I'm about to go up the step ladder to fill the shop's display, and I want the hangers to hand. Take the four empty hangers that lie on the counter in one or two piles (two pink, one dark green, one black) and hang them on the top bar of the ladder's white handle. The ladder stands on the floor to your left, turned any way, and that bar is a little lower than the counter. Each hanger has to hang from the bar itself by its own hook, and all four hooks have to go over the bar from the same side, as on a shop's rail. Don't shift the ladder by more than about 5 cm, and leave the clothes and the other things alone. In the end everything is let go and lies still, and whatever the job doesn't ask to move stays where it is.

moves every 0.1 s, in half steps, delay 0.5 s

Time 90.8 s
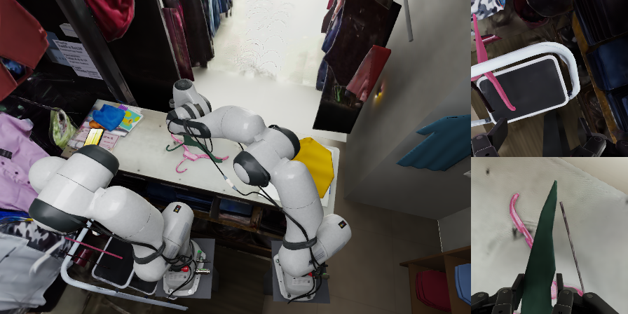C560 R436763434486599506596512527041e523663345 L334792344503600505559495580085e405640310

R541474476499530512490 L525458546497528490500
R543472478499532514490 L533454552497530488500
R539478478499526510490 L522462541496524492500
R541478476499526512490 L525460546499524490500
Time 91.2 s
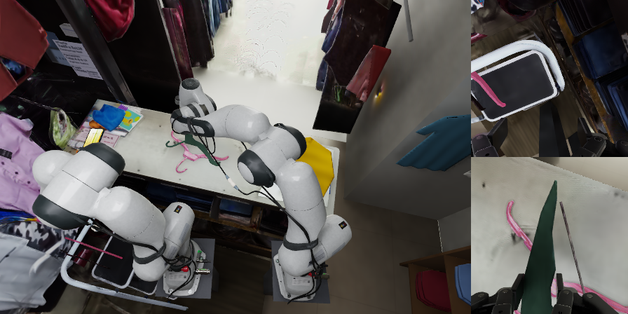C560 R439761434481598508597518515041e526659343 L340786352511599503565491575085e408638311

R539478476499528514490 L531458548501526488500
R541476476499532518490 L539454556501528486500
R538480474499526512490 L527462548503522490500
R540480472497524514490 L533460550503522490500
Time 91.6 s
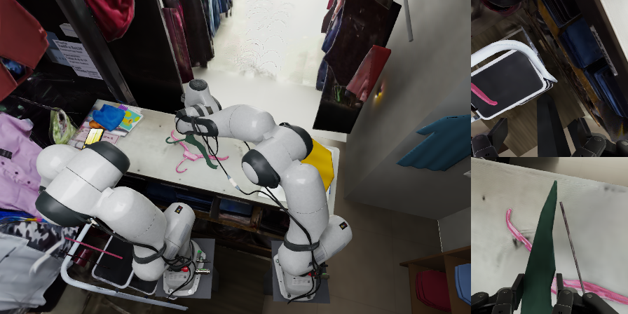C560 R442758434475596510597525502041e529655340 L346781360518598500572487568085e411637312

R536478470497526516490 L539460550505524488500
R536478472497528520490 L549454555505526486500
R534482472497522514490 L534462544505522490500
R536482472497522514490 L538462544507522488500
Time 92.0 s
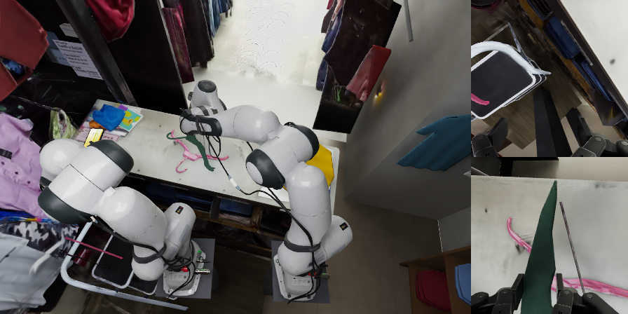C560 R445756435469594514594532491041e532651338 L353776367524597497578482560085e413637313

R534480472497524518490 L544460545507522488500
R534478472497526520490 L551456549507526486500
R534482472499520514490 L536464540507520490500
R536484472499518514490 L540464542507522490500
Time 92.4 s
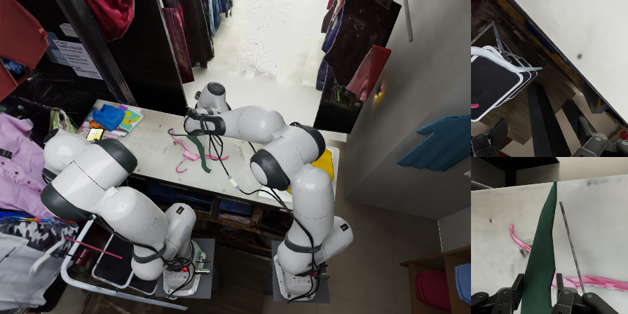C560 R447754435463591516589540480041e535648336 L361771375531595495582476551085e414637314

R534482472499518518490 L546462541509522488500
R536482472497520520490 L558458545509526486500
R536486474499514514490 L542466536507520490500
R538486474499514514490 L544466537509520490500
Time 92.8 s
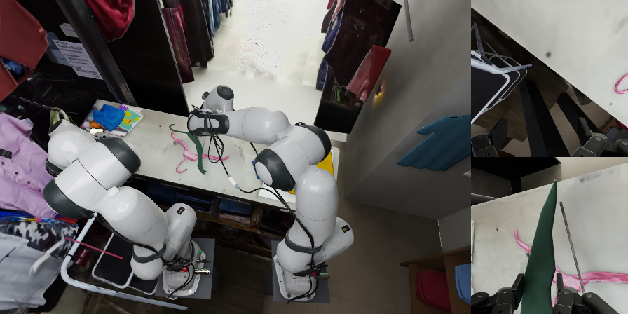C560 R450753435456588519582548468041e538646335 L369766381537593494585469543085e416636315

R536484474499516516490 L550464537511522489500
R536484474497520520490 L560460537511524487500
R534486474499514514490 L544468531509520490500
R536488474499514514490 L546466531510520493500
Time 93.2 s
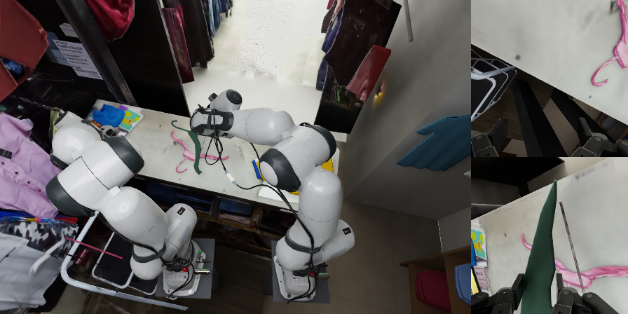C560 R452752435449583522573555459041e541645334 L379762387542590493587462533085e417636316

R536488474497516516490 L554466531511522491500
R538488474497518520490 L564462532513524489500
R535490476497512512490 L547468525511520491500
R535490476499510510490 L551468523513520491500
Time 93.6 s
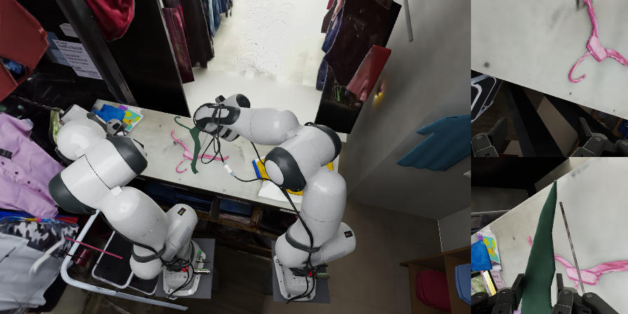C560 R454751435443578526562562452041e544644334 L388758392548588491586455523085e419636317

R531490476497512512490 L555468523513520491500
R530490474497512514490 L567464526515522489500
R530492474498508508490 L549472519512518493500
R528492474498504504490 L555472517512520493500
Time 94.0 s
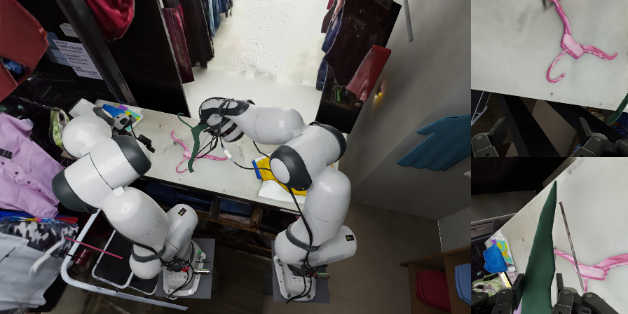C560 R456750434436571529550567445041e547643334 L399754397552585490585449513085e421635317

R522492473500502504490 L559470513514520493500
R520492471500502504490 L571468512515522491500
R518492471 L554476507512518495500
R520494471 L558478503514518495500
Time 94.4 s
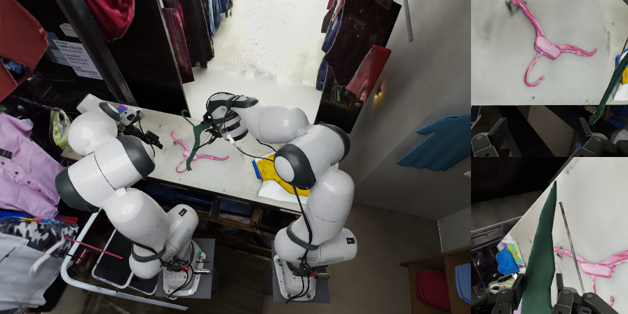C560 R458749435432566532540570441041e549643334 L409750400556582489583444502085e424634317

R518494471 L564478502516520493500
R518494471 L576476500517522491500
R516494471 L584482497517522491500
R518494471 L586486495518520493500
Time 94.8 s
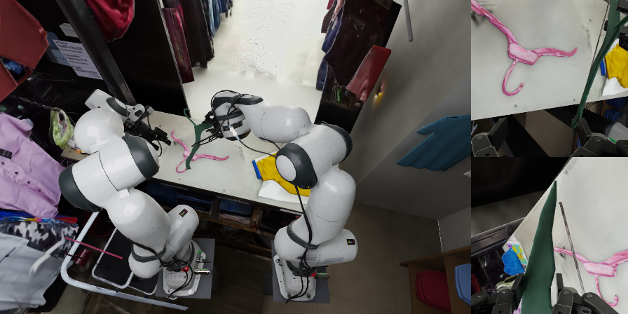C560 R459749435430563534536571440041e550643334 L420746403560579488579439492085e427634317

R516494473 L566492494516516495500
R513494479 L557508491514512499500
R509496488 L549522491512508501500
R502498496 L542538492510506503500
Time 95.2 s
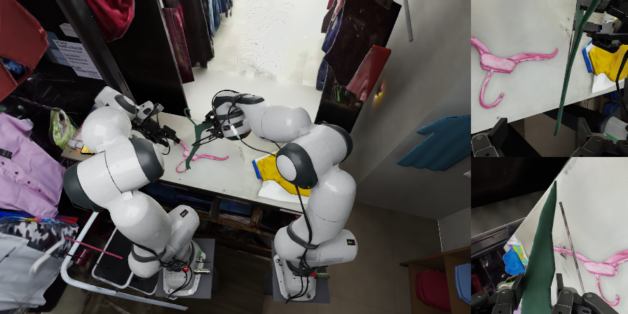C560 R460749435430563534535571439041e551642334 L431742404563577487574436480085e430633316

L536546494508502502500
R496502504 L520538497508500504500
R496504506 L512534501508500504500
R496504506 L508530502508500504500
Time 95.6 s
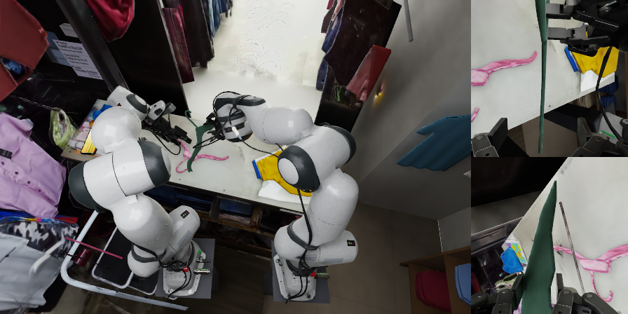C560 R462748432431564533536571440041e551641331 L444741403565574485569433471085e434632314

R496504506 L508528504508500504500
R496504506 L506522506508500504500
R496504506 L506520508508500502500
R496504506 L504520508508500502500
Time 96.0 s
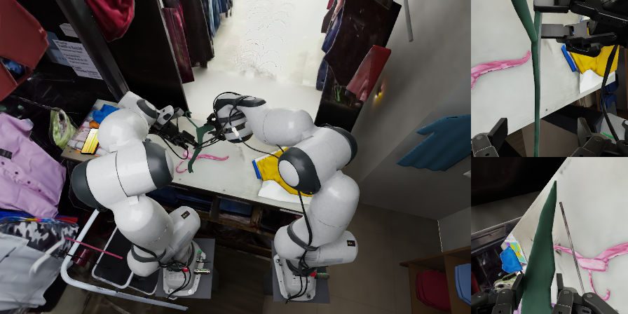C560 R462748431431564533537571440041e551640330 L451746401566574484568433470085e436632314

R496504506 L504520508506500502500
R496504506 L504522508506500502500
R496502506 L504522508506500502500
R496502506 L503522510506500502500
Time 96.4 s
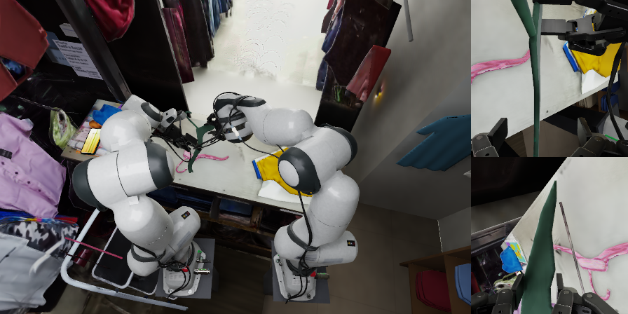C560 R462748431431564533537571440041e551640330 L453749400565574485568434469085e436632314

R498500506 L501518512506500502500
L497514512506502502500
L495512514506500502500
L493512514506500502500
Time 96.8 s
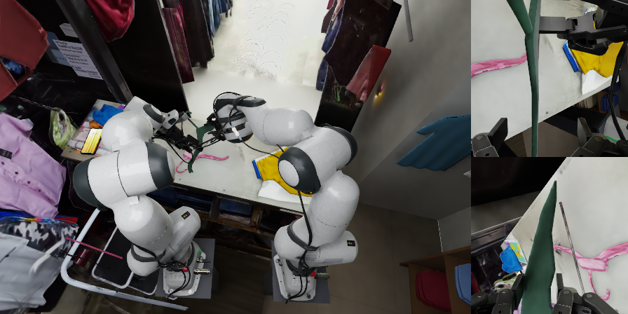C560 R462748431431564533537571440041e551640330 L455751400565574485568434469085e436632314

L493512514506500502500
L493512514506500502500
L495510512
L498506508
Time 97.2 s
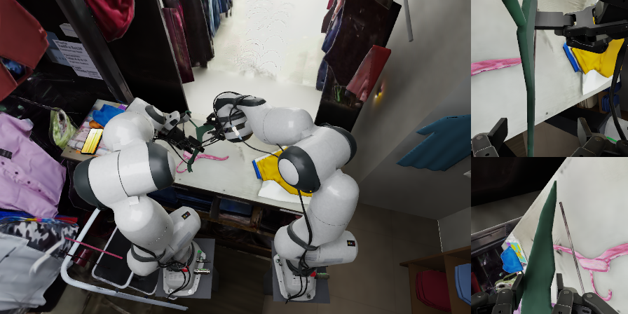C560 R462748432430564533536571440041e551640331 L456752399565574485569434469085e437632314

L498504504
hold
hold
hold
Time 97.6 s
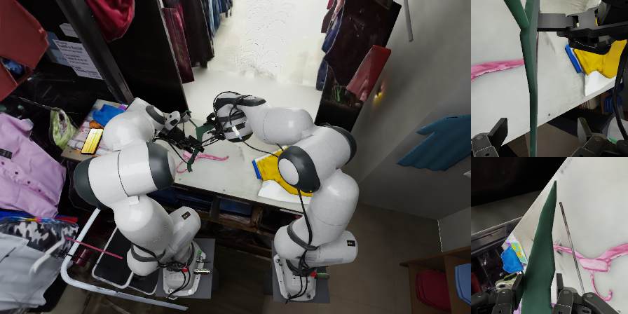C560 R461748432430564533536571440041e551640331 L455753400564575486569435468085e437632315

hold
hold
hold
hold
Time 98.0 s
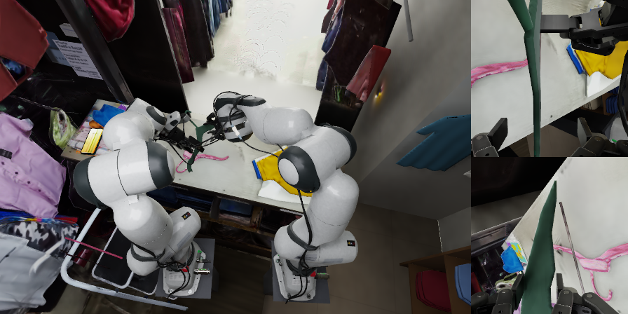C560 R461748432430564533536571440041e551640331 L455754401564576487569436468085e436632315

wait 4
L500500500
L500500500500500500460
L500500500500500500460
L500500500500500500460
L500500500500500500460
L500500500500500500460
L500500500500500500460
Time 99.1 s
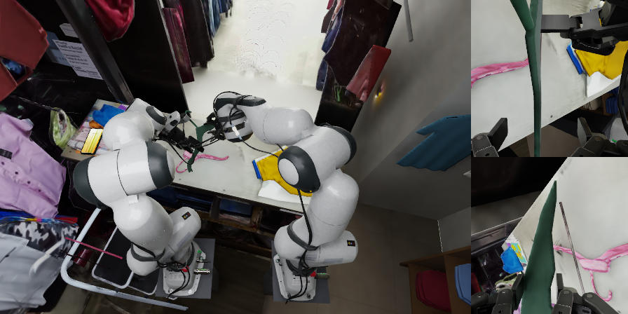C560 R462748432431564534536571440041e551640331 L455754401564576487569436468084e436632315

L500500500500500500474
L500500498500500500490
L502500498500500500494
L502500498500500500494
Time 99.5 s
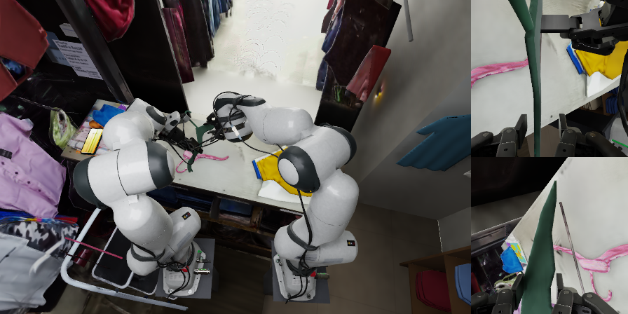C560 R462748432431564533537571440041e551640331 L455754401564576487569436468034e436632315

L502500498500500500494
hold
hold
hold
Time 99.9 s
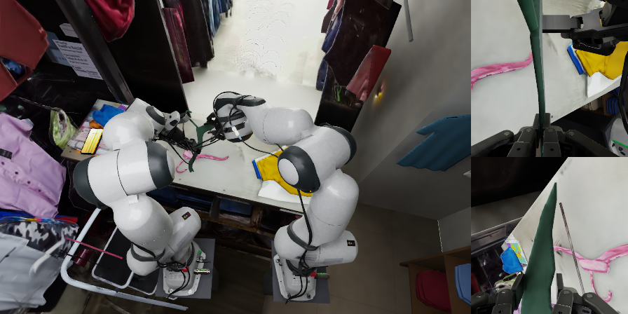C560 R462748432431564534536571440041e551640331 L455754401564576487569436468007e436632315

hold
R498500498500500502515
R498500498500500502515
R498500498500500502515
R498500498500500502509
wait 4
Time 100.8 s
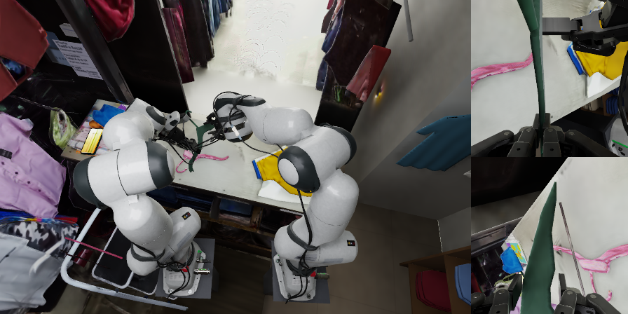C560 R462748432431564533537571440052e551640331 L455754401564576487569436468007e436632315

hold
hold
hold
R508494498
R514488495
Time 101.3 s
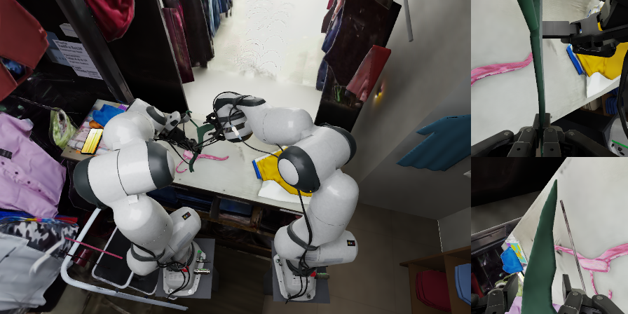C560 R461748432431564533536571440056e551640331 L456754401564575487569435468007e436632315

R529476490502498498500 L486494497498498502494
R543464482502496496500 L474490497496496504494
R547462479507492490500 L446480491492490506494
R546466475509488486500 L423470486485484509494
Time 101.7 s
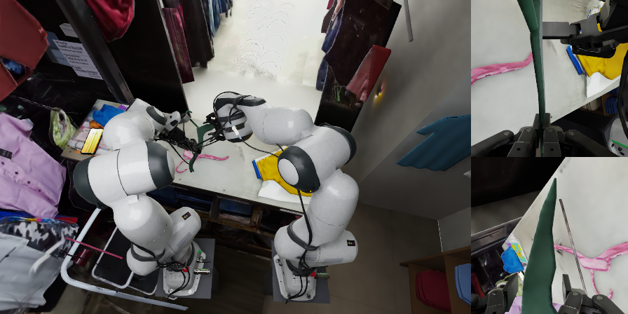C560 R461748431430563533536571439056e551640331 L456754401564575487569435468007e436632315

R535476476507490486500 L423470482483484509494
R523490477507488482500 L415464479481482511494
R515502483507484480500 L413464479479482511494
R511508489509482478500 L405462477477480513494
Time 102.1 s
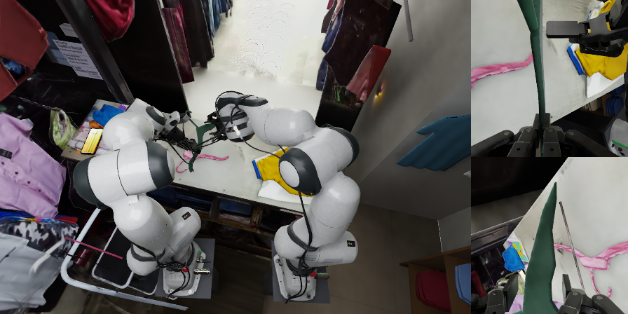C560 R463747431430563533536572440056e552639329 L455754401564575487569435468007e436632315

R506508492507488484500 L425470482479484511494
R502510496507486482490 L421472478479484511494
R498512496511482481490 L417474473477482511494
R496514498513480477491 L408472469477480511494
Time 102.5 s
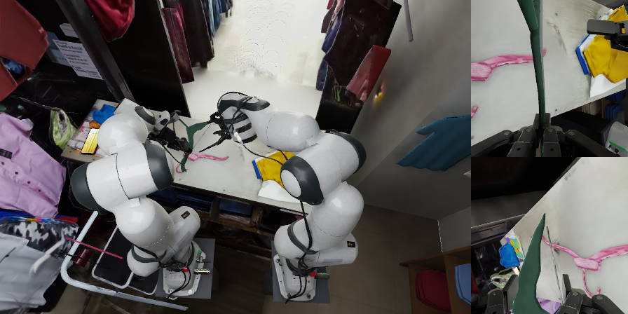C560 R468742428432565533545573448056e552636322 L444751399563577490574436478007e436631312

R496512500511486481500 L423476474481484509494
R496514504511486481500 L422476468479482511494
R496518504511484479500 L418478463477480511494
R496520506513480477500 L408478457475478513494
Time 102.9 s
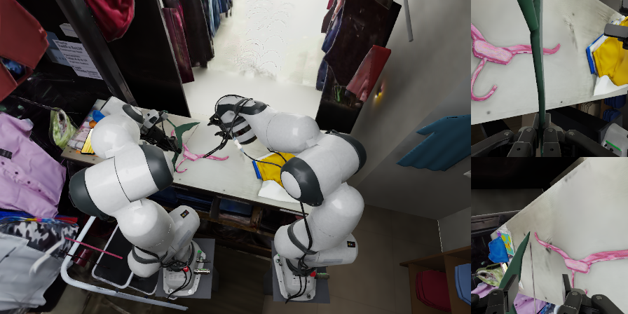C560 R469744426434569530554571455050e552636321 L433747397561579490578438489007e436631310

R496518508509486482500 L426480464479482511494
R493520510509486482500 L424484460479480511494
R493524510511484481500 L422486454479478511494
R491526512513480479500 L413488445475476513494
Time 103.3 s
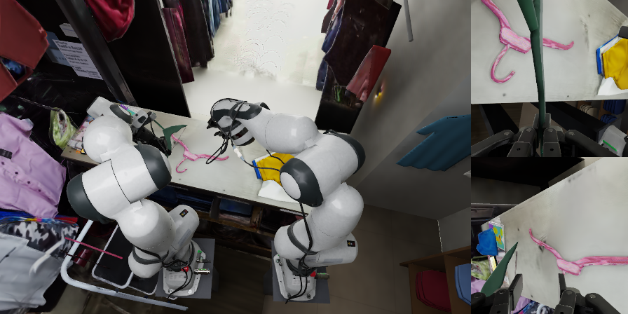C560 R468745425437573528565568466046e551636321 L423744393559580491581441501007e435631309

R489524511509486484500 L428488454479482511494
R487524513509486484500 L427490450479480511494
R487526513509484482500 L427494446479478511494
R485528515511480481500 L418496435475474513494
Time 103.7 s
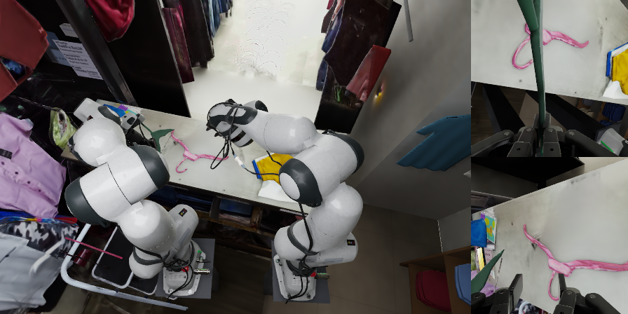C560 R468746424441576526572565476046e551636321 L413743389557582491582444512007e435630308

R485522515509486484500 L433496446479480509494
R483522517509484486500 L435500440479480509494
R481522517509482484500 L436504434477478511494
R481524519511478483500 L428508424475474513494
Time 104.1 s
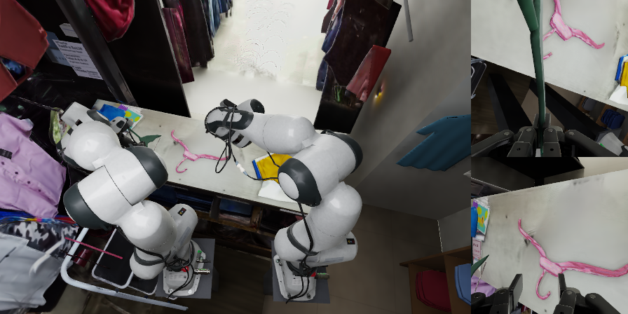C560 R468748423445580524581558489046e550636321 L402742382554584491582450526007e434630306

R479520519507484486500 L443506437479478511494
R477520519507482488500 L446512431481478511494
R477522519507480486500 L446518425479476513494
R477524519507476484500 L439524416479472515494
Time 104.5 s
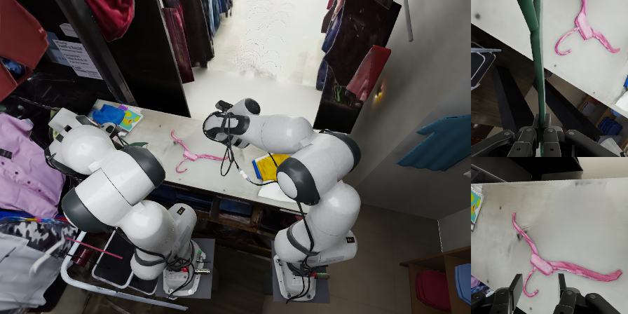C560 R467750422449583522585552499046e550636322 L394743376552585492581454537007e434630305

R477520519507482488500 L450520433483478513494
R475522519505480488500 L452524429483476513494
R477522517507476486500 L452530423481476515494
R477524517507472482500 L449536413479472515494
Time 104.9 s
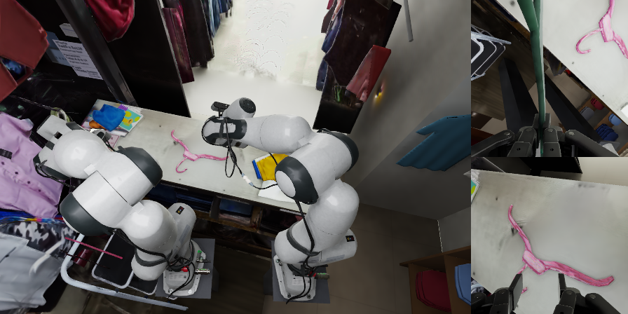C560 R467752422455587521589544512046e549637323 L385744367550586491577461551007e433630304

R477522519507478486500 L460528430483478513494
R477522521507478488500 L462530426483478513494
R477524519507476486500 L462536422481476515494
R477526519507470484500 L459542414479472515494
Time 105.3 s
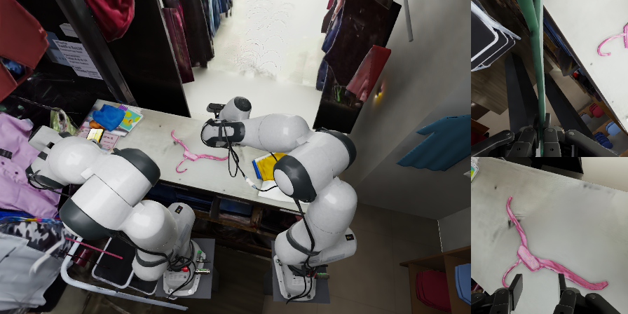C560 R466754421458589519590538522046e548638324 L379746359548587492572466560007e432630303

R479524521505476488500 L468532428483478513494
R477524521505474488500 L470536424483478511494
R479526521507472486500 L470540422483476513494
R479528519507468484500 L469548412481474515494
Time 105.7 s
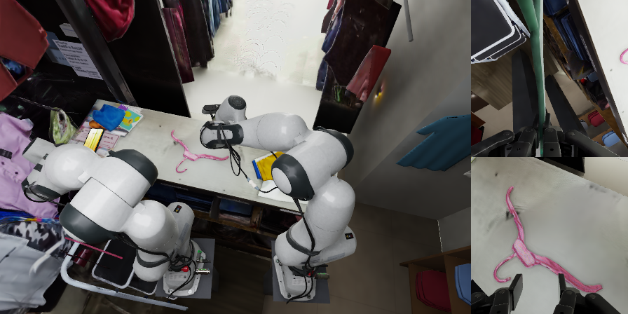C560 R465756421463591517589530534046e547639326 L373752349545589492565474571007e432630301

R479524519505474486500 L474538428483480511494
R477524519505474486500 L478542427483478511494
R479526521505470486500 L478548425483478511494
R477528521507466484500 L477558417483474513494
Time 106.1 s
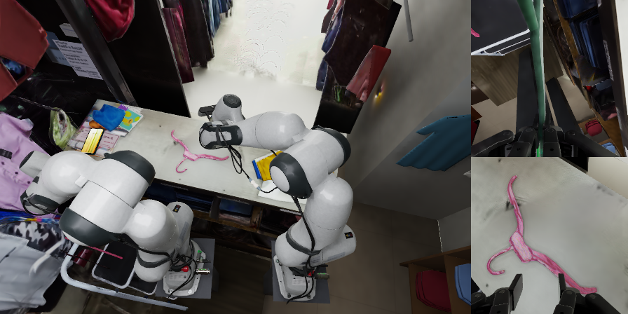C560 R465758420467593514586523545046e546640328 L369757339542591493557480580007e432630300

R479526523505474488500 L482548431485480509494
R479528523505474488500 L484556435486482507494
R479528521505470486500 L482566437486482507494
R479530521505466484500 L480578435484480507494
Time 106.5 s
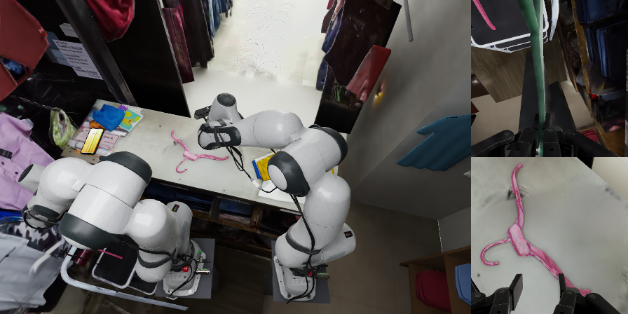C560 R464759420472595512581517556046e545641329 L367763330539592493548487587007e431630299

R477530519505464484500 L481592443486484505494
R477532521503462484500 L481602453488488503494
R477532521503462484500 L480606463488490501494
R479532523503464484500 L479610475490494501494
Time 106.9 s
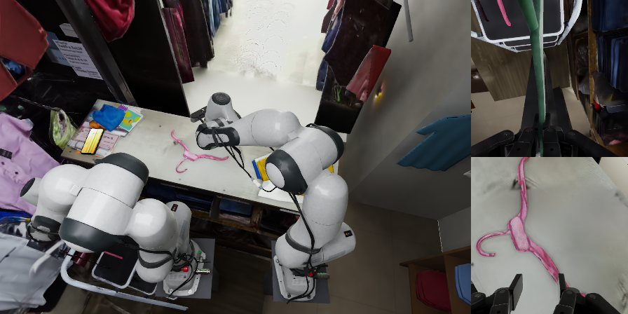C560 R463761419476597510574512567046e543642331 L365770321535593494539492592007e430630298

R477534523503464484500 L479612481490498501494
R477534523503464484500 L479614487492500502494
R479530523503472488500 L481586487492500502494
R481530523503472490500 L474586491494500504494e418544537
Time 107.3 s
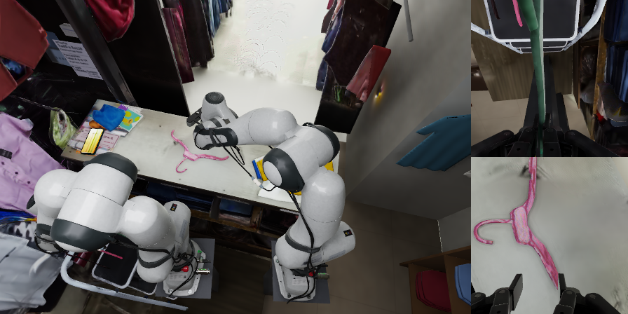C560 R462763418482598506562506578046e542644333 L364781315532594494531496595007e423632299

R483530523501468488500 L468588492496500508494e420550538
R483532523501466486500 L466594496497500510494
R479532523501466486500 L468604504499500512494
R477532523501468488500 L468610506501500514494
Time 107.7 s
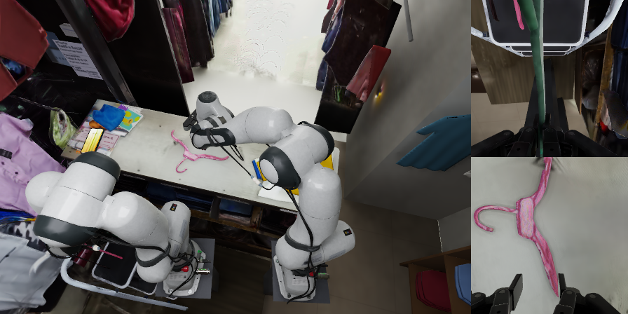C560 R461766418488599503548503588046e540646336 L363796314531595494529497595007e410636302

R477532521501470488500 L470606506503500514494
R481528523501476490500 L469608508503502516494
R481526523502480492500 L467610512505502518494
R483522525502486494500 L469600512505502516494
